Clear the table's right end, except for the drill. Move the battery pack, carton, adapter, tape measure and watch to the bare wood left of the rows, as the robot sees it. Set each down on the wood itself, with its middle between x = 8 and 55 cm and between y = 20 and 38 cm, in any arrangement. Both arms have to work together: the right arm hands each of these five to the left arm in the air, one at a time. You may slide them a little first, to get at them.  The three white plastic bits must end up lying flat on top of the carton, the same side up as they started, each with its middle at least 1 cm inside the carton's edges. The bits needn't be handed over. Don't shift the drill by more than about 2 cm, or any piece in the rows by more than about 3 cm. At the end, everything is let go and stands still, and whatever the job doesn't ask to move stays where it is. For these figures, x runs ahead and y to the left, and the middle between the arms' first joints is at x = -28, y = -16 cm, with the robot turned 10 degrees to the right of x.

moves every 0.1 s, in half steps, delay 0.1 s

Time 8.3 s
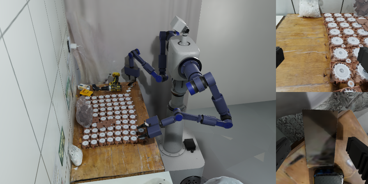C535 R487824767505599510588501452058e550788718 L499794552409540492491499600081e652782567

Re503506510
Re505506511
hold
hold
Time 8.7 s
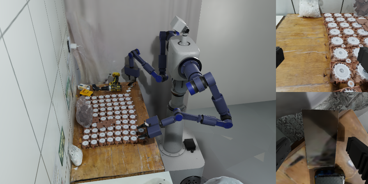C535 R486824767504599509588500452058e550789719 L499794552409540492491499600081e652782567

hold
R500502500
R500504500
R502504500
R502506500
R500506500
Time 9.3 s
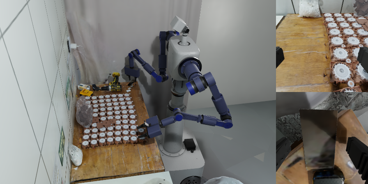C535 R487825767505599509588500452058e550789719 L499794552409540492491499600081e652782567

R500504500
R500504500
R500504500
R500504500
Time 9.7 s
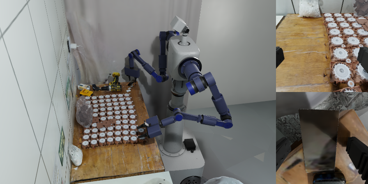C535 R487826767505599509588500452058e551789720 L499794552409540492491499600081e652782567

R500506500e507508511
R500506500e507508513
hold
hold
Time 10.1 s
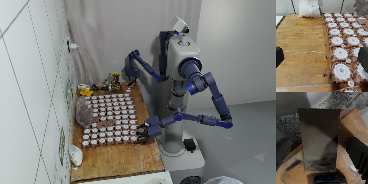C535 R486827767504599509588500452058e552790721 L499794552409540492491499600081e652782567

hold
R500498500
R500496500
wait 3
R500500500500500500460
R500500500500500500460
R500500500500500500460
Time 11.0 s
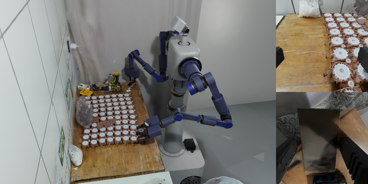C535 R487827767505600509588500452036e552790721 L499794552409540492491499600081e652782567

R500500500500500500472
R500500500500500500473
R500500500500500500473
R500500500500500500473
R502462484
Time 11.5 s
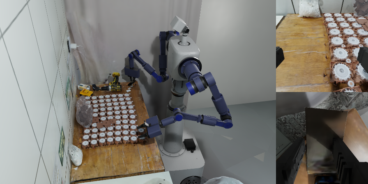C535 R487827767505600509588500452028e551790721 L499794552409540492491499600081e652782567

R502424468
R500412464
R500414466
R498450480e477474469
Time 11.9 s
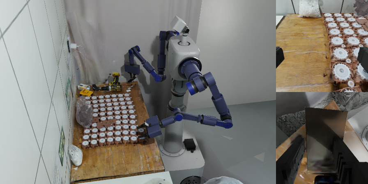C535 R487812761505599509588500452028e547787718 L499794552409540492491499600081e652782567

R497488494e495482475
hold
hold
hold
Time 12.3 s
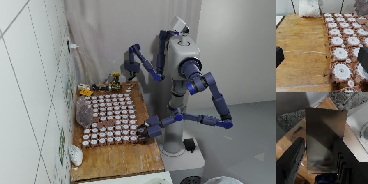C535 R487808760504600509588500452028e544784715 L499794552409540492491499600081e652782567

R487498491500496502490e498498500
R452492464497484510490e490494499
R406480423492468517490e478488496
R372464379489454523490e466480494
R357446339487444529490e458476495
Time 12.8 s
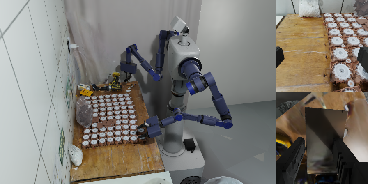C535 R473805747495600505594506467028e541782714 L499794552409540492491499600081e652782567

R359428301486434533490e452472495
R378414271490428533490e450466495
R414410255495428532490e448464496
R455418252499426528490e450462500
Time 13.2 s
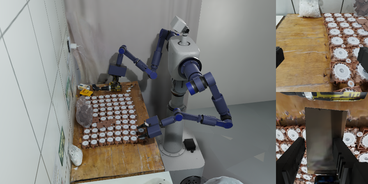C535 R446789703473596488595528514028e531776713 L499794552409540492491499600081e652782567

R491434270504430523490e450462500
R519454293508438519490e451460503
R537478325512446517490e457464503
R545500366515454512490e463468504
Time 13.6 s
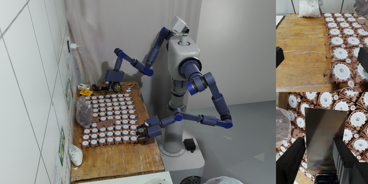C535 R445777655467591476571541558028e521768713 L499794552409540492491499600081e652782567

R541512406513466507490e469472505
R531514437511476507490e477480506
R518510468508486505490e488488503
R505504490e496496502
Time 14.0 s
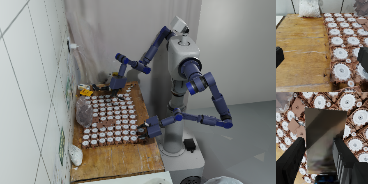C535 R453779637467592477552538576028e515763714 L499794552409540492491499600081e652782567

hold
hold
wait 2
L488498519498504500500e488510501
L458490572494518499500e456532501
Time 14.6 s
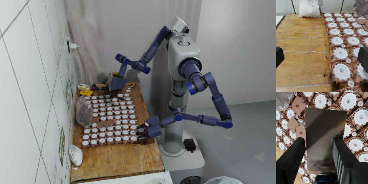C535 R453780636467592477551538577028e515762714 L499794553409540492491499600081e650783567

L429474635490534503500e415554501
L415452686483548506500e383564503
L422436711473558509500e359564505
L442426717466562512500e351554504
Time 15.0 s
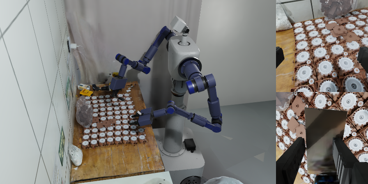C535 R453780636467592477551538577028e515762714 L485788584409539514520511597081e632793567

L465428693464556514500e359538505
L485442651466544514500e385522503
L494460592479528512500e427510502
L498486532492510503500e470504501
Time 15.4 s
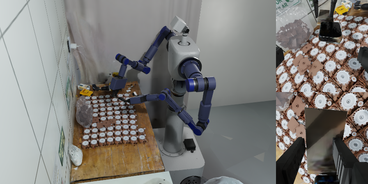C535 R453780636467592477551538577028e515762714 L479776621416538538551536578081e607800568

L500496504
hold
hold
hold
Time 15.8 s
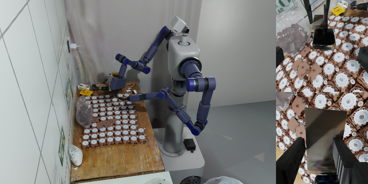C535 R453780636467592477551538577028e515762714 L478775623416538539553538576081e603801568

L491504507500502498484
L482506514498502496484
L478506516496500496491
L487502509
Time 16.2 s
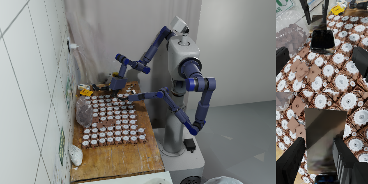C535 R453780636467592477551538577028e515762714 L476776625417540539554538575069e600801569

L489502505
L485506506
L485506508
L487506507
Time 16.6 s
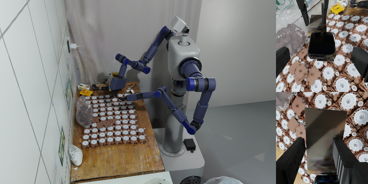C535 R453780636467592477551538577028e515762714 L473777627418541539554538575067e597801571

L487506505
L487504505
L489504505
L491504505
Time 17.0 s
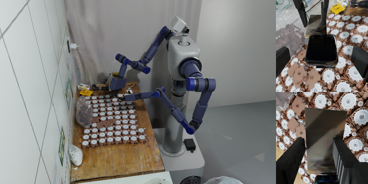C535 R453780636467592477551538577028e515762714 L471778628418541539554538575067e595801571

L492504503
L492504503
L494502503
L494502503
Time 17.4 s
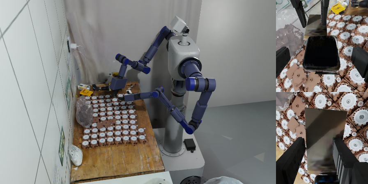C535 R453780636467592477551538577028e515762714 L469779629418541539554538575067e594801572

L494502503
L496502502
L496502502
L494502503
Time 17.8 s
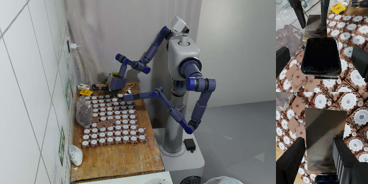C535 R453780636467592477551538577028e515762714 L468780630418541539554538575067e593801572

L494502503
L494502501
L496502502
L496502504
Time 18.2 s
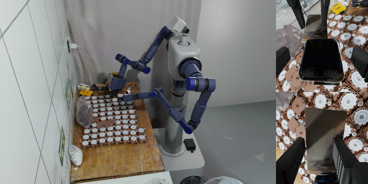C535 R453780636467592477551538577028e515762714 L467780630418541539554538575067e592801572

L494502503
L496502502
L498500500502500500460
L500500500500500500460
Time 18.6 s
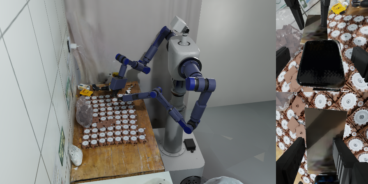C535 R453780636467592477551538577028e515762714 L466781631418541539554538575061e591801573

L500500500500500500460
L500500500500500502461
L500500500500500500461
L500500500500500500461
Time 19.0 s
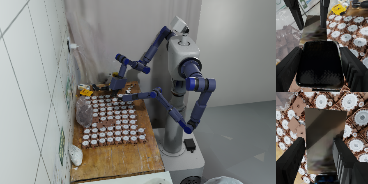C535 R453779636467591477551538577028e515762714 L466781631417540539554538575040e591801573

hold
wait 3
R500500500500500498520
R500500500500500498520
R500500500500500500515
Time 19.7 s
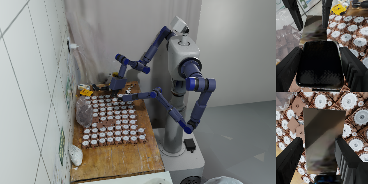C535 R453780636467592477552538577039e514762714 L465781631417540539554538575040e591801573

hold
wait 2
R515456510
R532412522
R526426517500500500535
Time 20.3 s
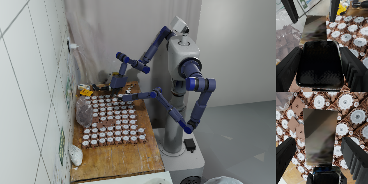C535 R455774638468592478552537577046e514761714 L465781631417540539554538575040e591801573

R515456510500500500535
R506480505498500502522e487492507
R500494502498500502505e491498509
hold
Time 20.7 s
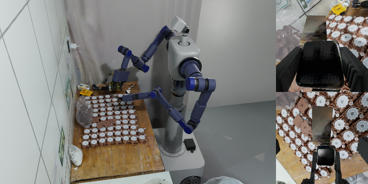C535 R459765640468592476552538577081e512758713 L465781631417540539554538575040e591801573

hold
hold
L495504491e496500498
L479514470500496498490e492500495
L460528439498492496490e487500493
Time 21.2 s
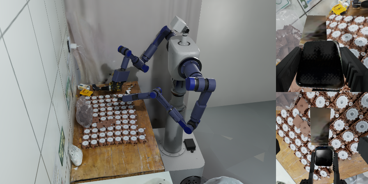C535 R459765640468592476552538577081e511758713 L465781629417541539554538575040e591801572

L444538409499488494490e481502490
L433546380499482492490e477502485
L431552356501480490490e475502485
L431554338505478490490e474502483
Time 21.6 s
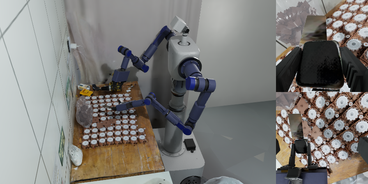C535 R458765640468592476552538577081e511758713 L452791607416546530548536580040e588801570

L437556326509476493490e474500483
L448554315511474493490e474500483
L458552312517474494490e470500485
L469548322519476496490e469498487
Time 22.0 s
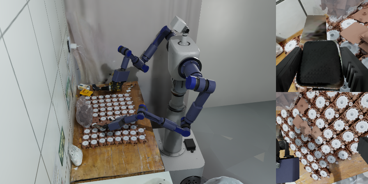C535 R458765640468592476552538577081e511758713 L440803569415549517534527590040e582802566

L483544329520474498490e471498489
L491542346522474500490e473498491
L498538369522478502490e475498493
L502532390520482502490e477498493
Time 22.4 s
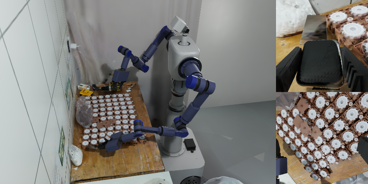C535 R458765640468592476552538577081e511758713 L437813534413548509517512598040e577801564

L505526416516484502490e481498494
L505518438514488504490e488498497
L502510466508494503490e492498499
L502502486e496500500
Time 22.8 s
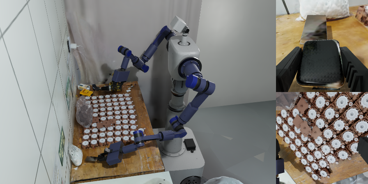C535 R458765640468592476552538577081e511758713 L438818517411546505506502600040e573801563

hold
hold
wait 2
L500504500
L500506500
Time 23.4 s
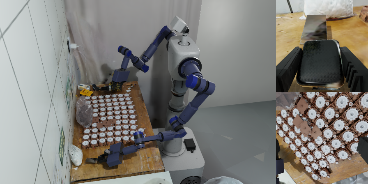C535 R458765640468592476552538577081e511758713 L438819516411545505506501600040e573801563

L500506500
L500506500
L500506500
L500506500
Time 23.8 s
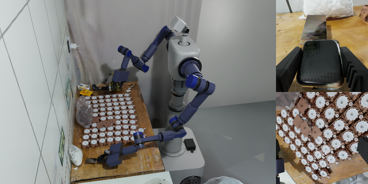C535 R458765640468592476552538577081e511758713 L438819516411545505506501600040e573801563

L500506500
L500508500
L500508500
L500506500
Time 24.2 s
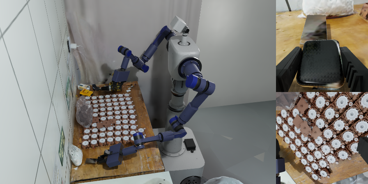C535 R458765640468592476552538577081e511758713 L438821516411545505506501600040e573801563

L500506500
hold
L500504500
L500506500
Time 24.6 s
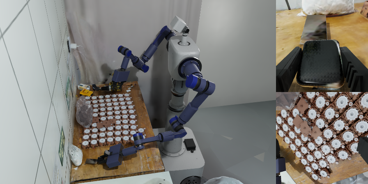C535 R458765640468592476552538577081e511758713 L437822516411545505506501600040e573801563

L500504500
L500504500
L500506500
hold
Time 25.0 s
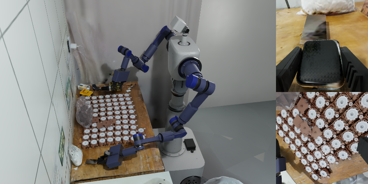C535 R458765640468592476552538577081e511758713 L437823516411545505506501600040e573801563

L500504500
L500506500
hold
L500504500
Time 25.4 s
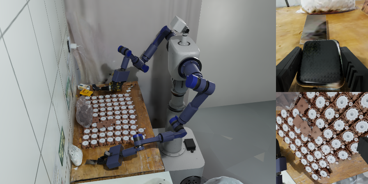C535 R458765640468592476552538577081e511758713 L437824516411545505506501600040e573801563

L500506500
hold
L500504500
L500506500
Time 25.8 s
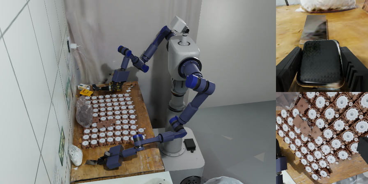C535 R458765640468592476552538577081e511758713 L437825516411545505506501600040e573801563

hold
L502504500
L500500500
hold
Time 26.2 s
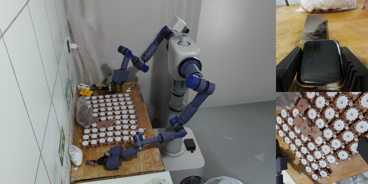C535 R458765640468592476552538577081e511758713 L437825516411544505506501600040e573801563

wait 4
L502500500500500500519
L502500500500500500519
L500502500500500500515
hold
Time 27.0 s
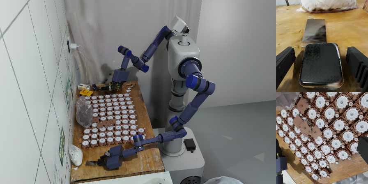C535 R458765640468592476552538577081e511758713 L437825516411545505506501600056e573801563

hold
hold
L500462500
L500426500
L500416500500500500526
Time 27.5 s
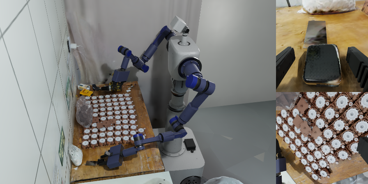C535 R458765640468592476552538577081e511758713 L438821516411545505506501600057e573801563

L500412500500500500526
L500450500500500500513
L500486500
hold
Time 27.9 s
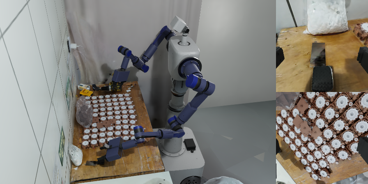C535 R458765640468592476552538577081e511758714 L438806516411545505506501600081e570800562

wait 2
R481514510504500502500e497502508
R425552544513500509500e487514531
R361598593526502519500e479530560
R319632645537502526500e475540584
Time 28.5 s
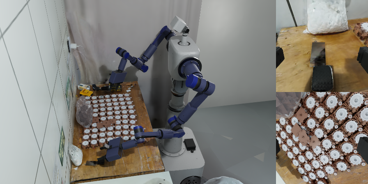C535 R447772646462591482549536580081e510760718 L438807516411545505506501600081e570800562

R308640688545498527500e475542598
R319636719554496524500e479538602
R347616721554494520500e486532595
R389586689545492515500e491524580
